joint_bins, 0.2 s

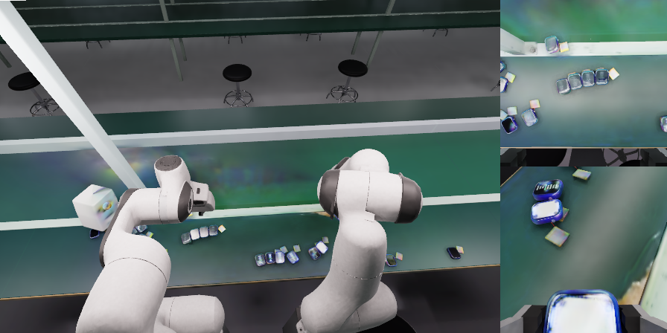R joints 8 22 -33 -135 33 130 -126, 406 -400 83, -17 33 -93, 88 48 1, 50. L joints 1 -39 -1 -158 1 119 45, 329 233 314, 0 2 -100, -1 -100 -2, 78. Camera -113 35 1107, 63 -3 -78, -6 -100 -1

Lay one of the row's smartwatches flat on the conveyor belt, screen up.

119 139 131 147 130 119 133 146 128 128 128 128 128 128 128 255
